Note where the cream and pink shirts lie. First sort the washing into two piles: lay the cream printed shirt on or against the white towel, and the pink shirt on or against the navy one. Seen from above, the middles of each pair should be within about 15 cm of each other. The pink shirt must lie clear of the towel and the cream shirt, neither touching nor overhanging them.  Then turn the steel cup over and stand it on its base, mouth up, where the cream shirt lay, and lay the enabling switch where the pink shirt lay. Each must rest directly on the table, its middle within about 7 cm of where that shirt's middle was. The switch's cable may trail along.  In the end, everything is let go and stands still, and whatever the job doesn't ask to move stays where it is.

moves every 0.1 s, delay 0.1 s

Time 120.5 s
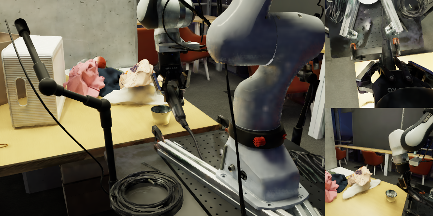C523 R509598506510593465404501473049e544454453

R500497499
R499498499
R499499499
R498499499
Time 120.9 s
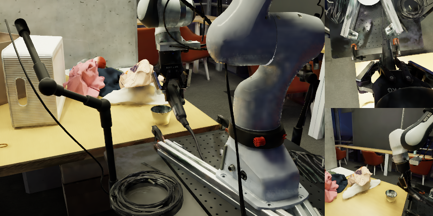C523 R509597506510593464404500473049e544454453

R498500499
R498500500
hold
hold
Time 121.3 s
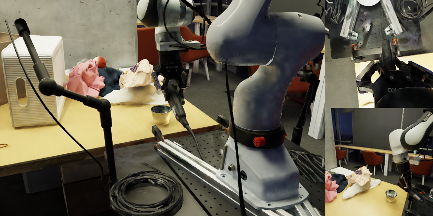C523 R509597506510593464404500473049e544454453

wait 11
R504502505
R509504509501500501490
R519508517
R528512523503500501490
R538517532504500501490
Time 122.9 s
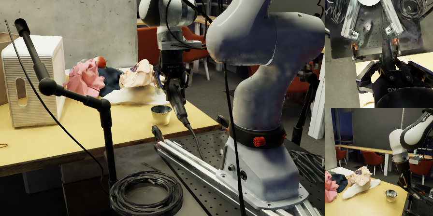C523 R512597508508593463403498475049e545454454

R545521538506499500490
R546528539506498500490
R543534537507498500490
R535542532506497500490
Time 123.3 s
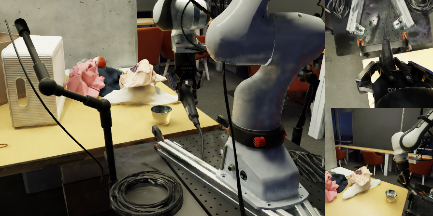C523 R524602518506594467403498477049e548457460

R528547527506496499490
R519548520506496499490
R512547516505496499490
R508539511504496499490
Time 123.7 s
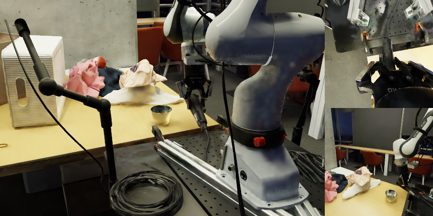C523 R530614523505595470403498478049e550461468

R507532508504496499490
R506524507503496498490
R506519506503496498490
R506514505503496498490
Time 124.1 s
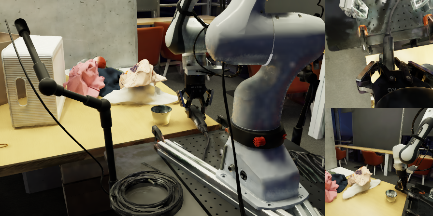C523 R530621524504595470403497478049e550465474

R506512505504496497490
R506509505504496497523
R507507505504496497523
R507506505504497497523
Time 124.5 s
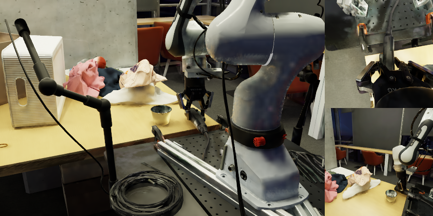C523 R530623524504595470403497477052e550466476

R506506503503497497516
R505507501503497498507
R503507499502498498500
R502506497
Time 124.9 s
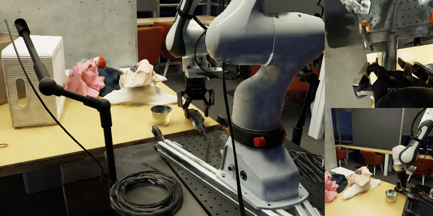C523 R531623526506596472403499475071e549466476

R502504496
R501501497
hold
hold
